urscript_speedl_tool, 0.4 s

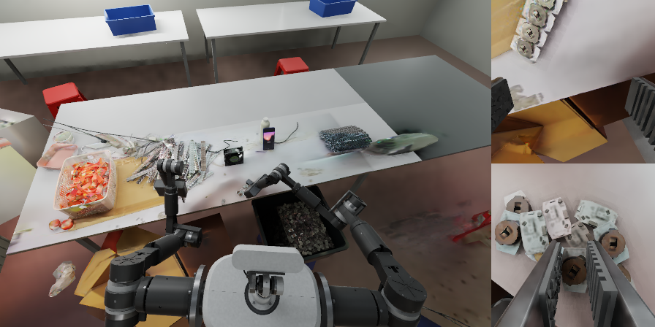R 40 1140 725, -38 87 32, 64 0 77, 16. L -347 1077 623, 1 100 -2, 100 -1 -6, 80. Camera 1163, 1 78 63, 100 -2 0

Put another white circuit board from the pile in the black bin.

speedl(in_tool([-0.018, 0.057, -0.110, 0.00, 0.00, 0.00]), a=5) # right
rq_move(222) # right
speedl(in_tool([0.000, 0.000, 0.000, 0.00, 0.00, 0.00]), a=5) # left
rq_move(0) # left
